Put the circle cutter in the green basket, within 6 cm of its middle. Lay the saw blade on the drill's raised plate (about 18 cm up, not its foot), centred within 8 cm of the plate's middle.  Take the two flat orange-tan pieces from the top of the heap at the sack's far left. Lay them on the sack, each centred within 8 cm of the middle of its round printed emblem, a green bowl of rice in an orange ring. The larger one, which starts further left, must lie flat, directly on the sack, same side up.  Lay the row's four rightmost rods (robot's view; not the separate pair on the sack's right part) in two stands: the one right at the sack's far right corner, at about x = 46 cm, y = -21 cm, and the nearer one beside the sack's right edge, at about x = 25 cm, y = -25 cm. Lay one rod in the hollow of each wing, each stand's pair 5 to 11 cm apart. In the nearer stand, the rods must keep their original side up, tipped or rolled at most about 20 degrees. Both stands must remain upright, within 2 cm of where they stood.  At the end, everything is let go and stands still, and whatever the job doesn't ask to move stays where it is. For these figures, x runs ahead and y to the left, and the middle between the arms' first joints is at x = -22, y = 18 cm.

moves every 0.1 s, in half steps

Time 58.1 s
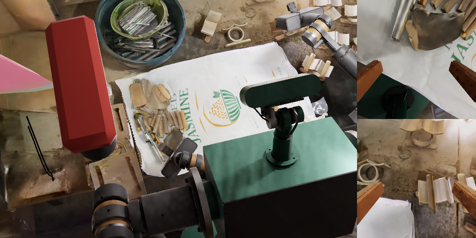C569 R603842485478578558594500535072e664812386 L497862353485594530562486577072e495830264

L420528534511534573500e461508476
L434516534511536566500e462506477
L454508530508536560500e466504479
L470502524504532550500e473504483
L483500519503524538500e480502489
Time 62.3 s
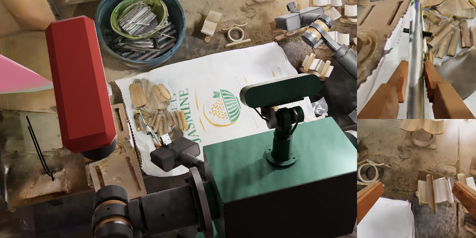C569 R603842485478578558594500535072e664812386 L483858366447568551582526551015e500827259

L481492596508512510490e503514564
L473484639509514513490e505516598
L467474671511516515490e507512623
L462460692513518513490e508504640
L461444703512520511490e509490650
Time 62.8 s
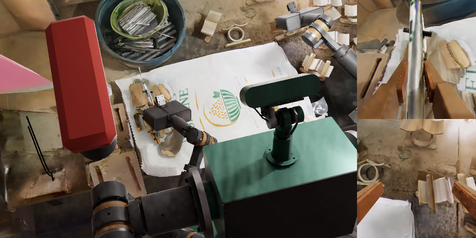C569 R603842485478578558594500535072e664812386 L476853407450558564586532539015e501828286

L467428706515520508490e510474655
L475414698517520504490e511458649
L487406682516520502490e514446637
L500400663517520498490e516438623
L510400638517520496490e514436602
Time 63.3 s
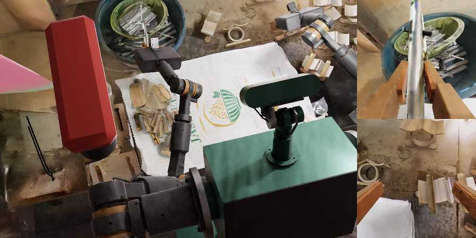C569 R603842485478578558594500535072e664812386 L473832454463546581592530525015e504817320

L517410609515516495490e514442579
L518426578513512497490e511452556
L514452545509506498490e507472532
L505482515e503488513
L501496504
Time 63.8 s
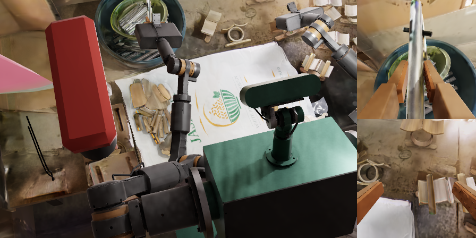C569 R603842485478578558594500535072e664812386 L476819468470541586594526520015e506808331

hold
hold
hold
L492514508496502499490e491496510
L474548533486506497490e470484538
L450576556475508492490e448464570
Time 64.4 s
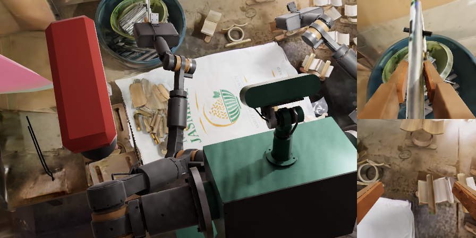C569 R603842485478578558594500535072e664812386 L473828473474548584596525515015e503806336

L434576562473508483490e435444589
L438554559477508476490e435430589
L457526549484506473490e443430575
L479500534493502480490e464450547
L492492515498500493490e485478519
